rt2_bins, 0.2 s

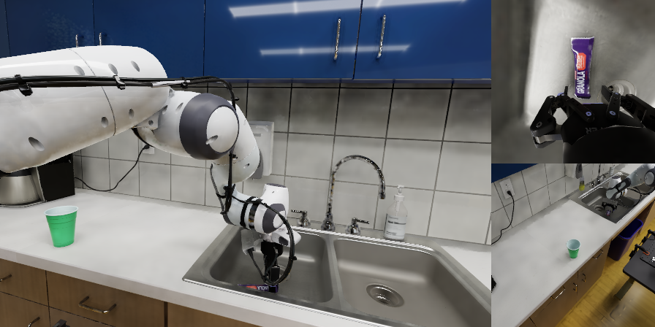R 662 -259 -101, 1 0 -100, 94 33 1, 80. Camera -87 -348 421, 96 25 -15, 26 -97 5

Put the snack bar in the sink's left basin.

0 126 128 165 128 129 128 0
